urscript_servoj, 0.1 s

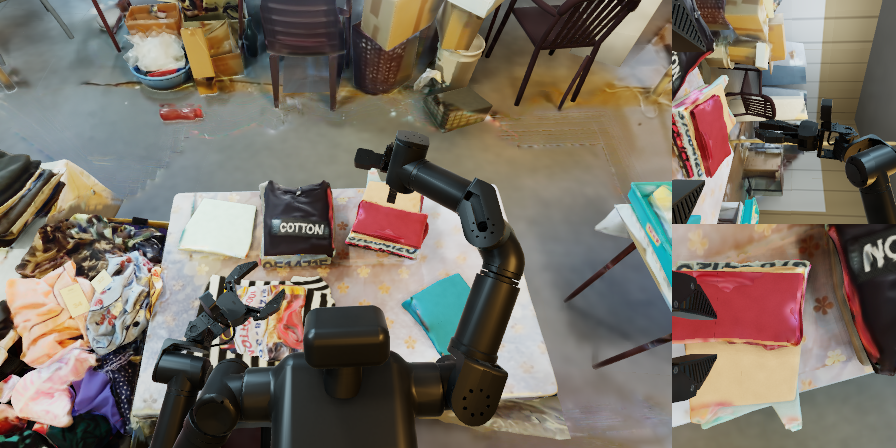R joints -125 -24 128 -78 -62 54 51, 601 -196 231, 18 -4 -98, 94 -29 18, 35. L joints 44 30 27 -146 39 10 -36, 337 159 253, 68 -74 0, -74 -68 0, 108. Camera -132 26 1276, 52 -3 -86, -5 -100 1
servoj([-2.1894, -0.4144, 2.2420, -1.3573, -1.0851, 0.9423, 0.8915]) # right
rq_move(173) # right
servoj([0.7686, 0.5194, 0.4683, -2.5475, 0.6874, 0.1727, -0.6310]) # left
rq_move(0) # left

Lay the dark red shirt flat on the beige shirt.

servoj([-2.0078, -0.2989, 2.3090, -0.9916, -1.0000, 0.7656, 1.1454]) # right
rq_move(160) # right
